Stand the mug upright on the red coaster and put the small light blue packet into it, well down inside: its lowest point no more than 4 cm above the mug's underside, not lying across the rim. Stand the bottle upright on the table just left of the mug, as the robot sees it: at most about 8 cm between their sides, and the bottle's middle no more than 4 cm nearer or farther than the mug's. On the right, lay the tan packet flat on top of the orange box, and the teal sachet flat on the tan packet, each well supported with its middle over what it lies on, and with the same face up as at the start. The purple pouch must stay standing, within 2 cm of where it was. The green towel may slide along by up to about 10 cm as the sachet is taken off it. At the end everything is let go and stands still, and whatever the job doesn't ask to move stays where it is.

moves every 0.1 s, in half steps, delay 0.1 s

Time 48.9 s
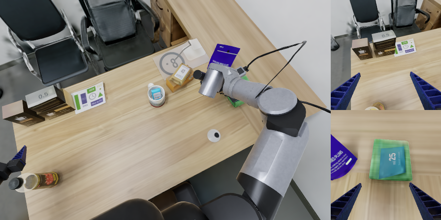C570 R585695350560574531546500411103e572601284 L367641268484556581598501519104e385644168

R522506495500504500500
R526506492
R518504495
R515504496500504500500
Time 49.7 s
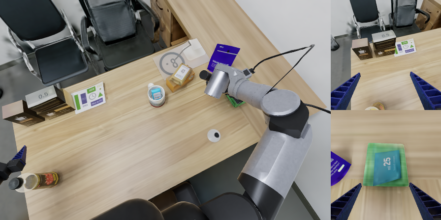C570 R592696348560574529543501410103e574601283 L367641268484556581598501519104e385644168

R508502497
hold
hold
hold
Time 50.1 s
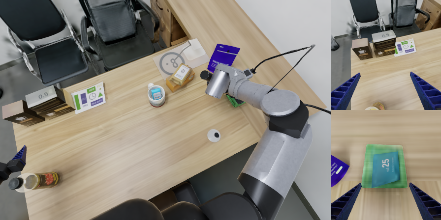C570 R592697348561574529543500410103e573602283 L367641268484556581598501519104e385644168

hold
R519518506
R536536517
R548544520
R548546520
R541550516
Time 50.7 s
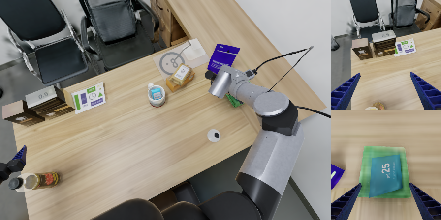C570 R600705352561574529543500410103e571608284 L367641268484556581598501519104e385644168

R534552513
R523538508
R515524505
R505512502502502501470
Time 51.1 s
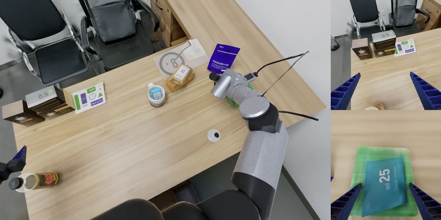C570 R605714354561574528543499410097e567616284 L367641268484556581598501519104e385644168

R500504500501500503470
R499500502501500503482
R499500502500500500486
R497500501500500500486
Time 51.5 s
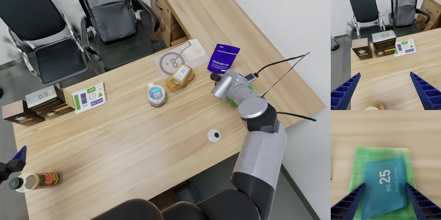C570 R605714354561574529543500410088e567616284 L367641268484556581598501519104e385644168

R497500501500500500486
R488474503
R478448505
R469436510
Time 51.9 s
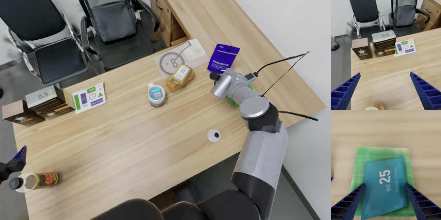C570 R603709354561574528542500409088e568614285 L367641268484556581598501519104e385644168

R463442509
R474466508
R490488507
hold
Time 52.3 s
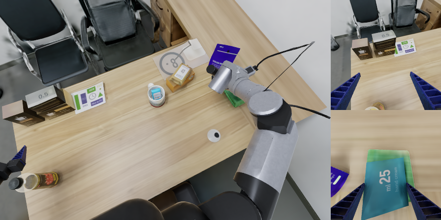C570 R599702355561574529543500410088e569607285 L367641268484556581598501519104e385644168

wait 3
R475488506500496500490
R451478511500490500490
R435474517502488501490
R438476516500488500490
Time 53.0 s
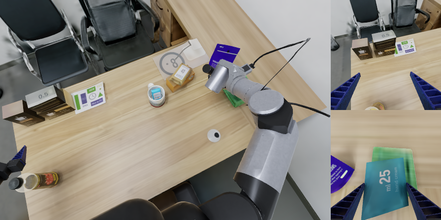C570 R591698357560574532547500412088e568605286 L367641268484556581598501519104e385644168

R435476517499488502490
R433478516499486502490
R433480518500486500490
R431482517500486500490
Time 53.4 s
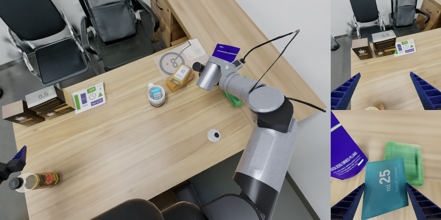C570 R579694360556574536555499416088e565603287 L367641268484556581598501519104e385644168

R431484517502486501490
R433484516500488500490
R432488515500488500490
R430488519502488501490
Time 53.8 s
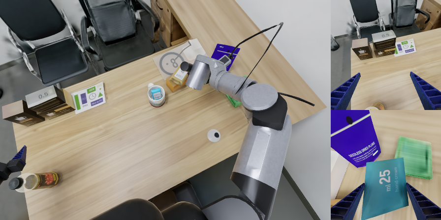C570 R565691364553574541562500421088e560603289 L367641268484556581598501519104e385644168

R433490518500488500490
R431492517500488500490e471516506
R435490517502488501490e473516507
R434494514499488502490
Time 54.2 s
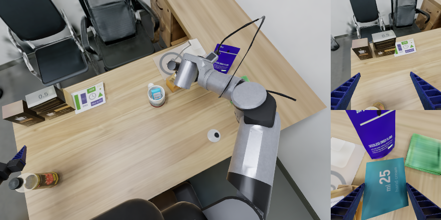C570 R551689367549574546569500427088e554604291 L367641268484556581598501519104e385644168

R435492517500488500490
R433492518502488501490
R435492517500488500490
R433490518500488500490
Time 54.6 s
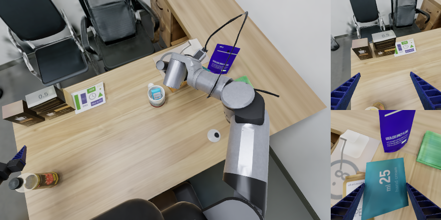C570 R537688370545574550575500434088e546606292 L367641268484556581598501519104e385644168

R433494518500490500490
R434498519500488500490
R447518515502488501490
R459534512502490501490
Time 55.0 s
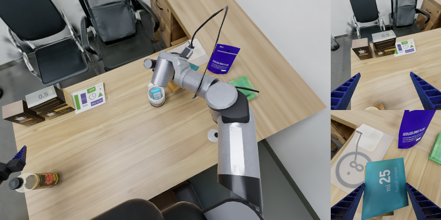C570 R524688374540574554581500441088e538608293 L367641268484556581598501519104e385644168

R480538504500494500490
R495528502
R504514502501500498516
R502506501501500498516
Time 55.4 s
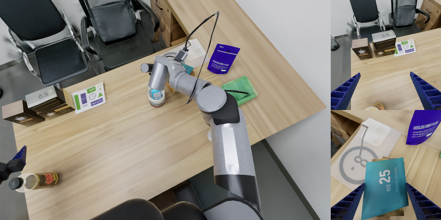C570 R521694374538574555582500443090e534611292 L367641268484556581598501519104e385644168

R502500501500500500512
hold
hold
hold
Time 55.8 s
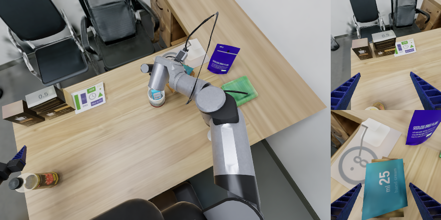C570 R521694374538574555582500443102e534611292 L367641268484556581598501519104e385644168

hold
R494480489
R486460478
R478446477
R477448474
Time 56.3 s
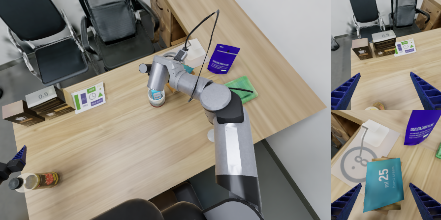C570 R519687371539574555582500443102e537608293 L367641268484556581598501519104e385644168

R487468485e515492500
R494490495e507506499
R501502498
hold
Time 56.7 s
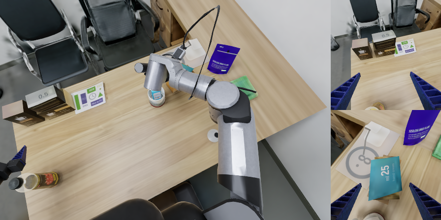C570 R518683369538574555582500443102e541605293 L367641268484556581598501519104e386645167

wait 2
R514494478503490497500 L496510476
R528488458506480496500 L492520455500502500500
R535490441506474496500 L489526442498504499500
R530492439505474498500 L488524440
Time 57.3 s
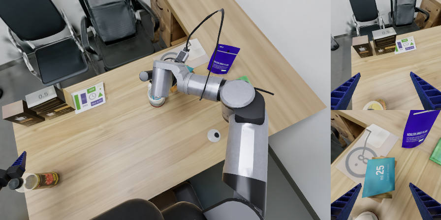C570 R523680363533571562588501452102e551602291 L366644261486556581599501516104e389647161

R533492438503474497500 L486524439501502498500
R533490438504474495500 L488524440
R533490438506474496500 L486524439498500499500
R533492438505474498500e575482460 L486526439498502499500
